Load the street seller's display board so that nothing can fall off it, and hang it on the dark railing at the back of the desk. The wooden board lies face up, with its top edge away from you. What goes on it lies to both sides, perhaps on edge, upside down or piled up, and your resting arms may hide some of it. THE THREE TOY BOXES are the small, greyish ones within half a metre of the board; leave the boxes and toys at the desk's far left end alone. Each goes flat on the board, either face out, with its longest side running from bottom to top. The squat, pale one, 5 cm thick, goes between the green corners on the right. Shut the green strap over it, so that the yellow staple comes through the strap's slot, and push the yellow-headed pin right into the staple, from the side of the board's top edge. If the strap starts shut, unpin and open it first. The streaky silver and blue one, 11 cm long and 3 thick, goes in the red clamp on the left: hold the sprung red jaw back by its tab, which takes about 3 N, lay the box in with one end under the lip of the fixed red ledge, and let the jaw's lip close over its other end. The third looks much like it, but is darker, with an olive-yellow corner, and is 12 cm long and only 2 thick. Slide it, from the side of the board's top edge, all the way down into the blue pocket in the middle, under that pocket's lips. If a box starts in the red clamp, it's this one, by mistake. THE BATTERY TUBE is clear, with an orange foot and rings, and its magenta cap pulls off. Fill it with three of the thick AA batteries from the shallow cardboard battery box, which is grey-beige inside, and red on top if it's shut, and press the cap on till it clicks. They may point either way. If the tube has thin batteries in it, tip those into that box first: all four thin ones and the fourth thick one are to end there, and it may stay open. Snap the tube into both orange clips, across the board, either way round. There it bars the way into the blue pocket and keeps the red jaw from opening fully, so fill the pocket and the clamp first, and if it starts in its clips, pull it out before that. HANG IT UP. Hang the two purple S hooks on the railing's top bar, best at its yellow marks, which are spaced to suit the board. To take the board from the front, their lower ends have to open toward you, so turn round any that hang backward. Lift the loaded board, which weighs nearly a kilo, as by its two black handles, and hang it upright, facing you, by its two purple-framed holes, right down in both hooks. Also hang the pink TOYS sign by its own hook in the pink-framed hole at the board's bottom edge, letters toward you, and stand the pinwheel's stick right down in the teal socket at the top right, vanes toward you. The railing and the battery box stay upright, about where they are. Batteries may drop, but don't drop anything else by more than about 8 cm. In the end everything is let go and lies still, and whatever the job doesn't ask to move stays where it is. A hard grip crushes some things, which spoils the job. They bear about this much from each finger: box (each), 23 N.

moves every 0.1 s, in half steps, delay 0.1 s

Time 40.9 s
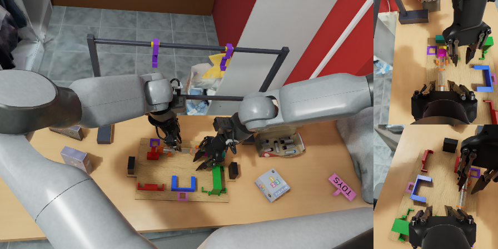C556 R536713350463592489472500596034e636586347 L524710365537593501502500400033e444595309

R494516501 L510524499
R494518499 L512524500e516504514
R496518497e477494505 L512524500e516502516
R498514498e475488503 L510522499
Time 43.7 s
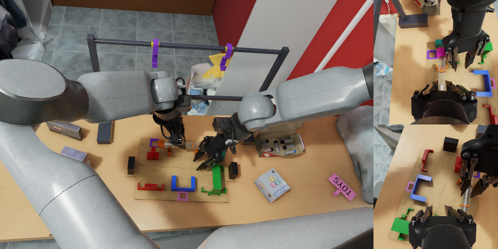C556 R536712350464593490472500596034e629578346 L527707365537593500502499400021e447590311

hold
hold
hold
hold
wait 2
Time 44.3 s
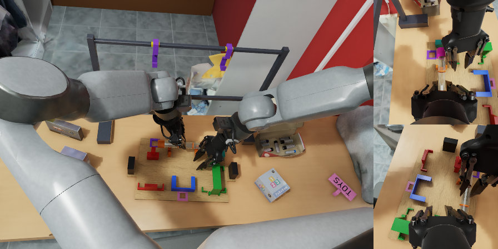C556 R536712351464593490472500596034e629577346 L527707365537593500502500400021e447588310

hold
L466482526508500503490e488486484
L400448565523502507490e462468452
L381438572527500508490e452466439
L432466539514496504490e474484466
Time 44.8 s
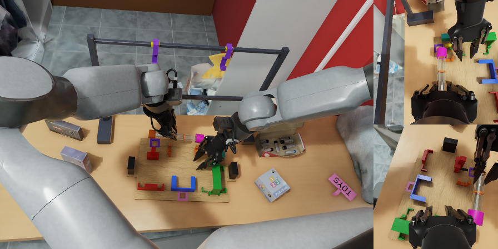C556 R536712351464593490472500596034e629577346 L512699375534593512500513401021e444586306

L487494504
hold
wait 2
L484500482498502502490e489498488
L453502443497502506490e466494453
